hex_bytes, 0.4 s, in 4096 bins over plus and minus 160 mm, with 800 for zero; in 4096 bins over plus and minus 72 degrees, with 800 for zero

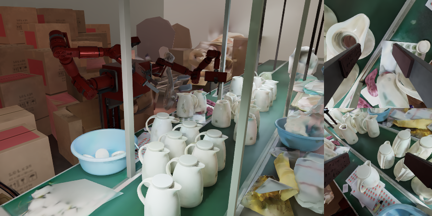R -34 358 1334, 74 65 17, 10 15 -98, 94. L 407 537 1810, -7 98 -18, -100 -6 5, 52. Camera 794, 0 34 94, 100 0 0

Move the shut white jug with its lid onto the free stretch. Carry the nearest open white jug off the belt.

5FA5B5CA895675B6010007636817AE7B9859A0B76C
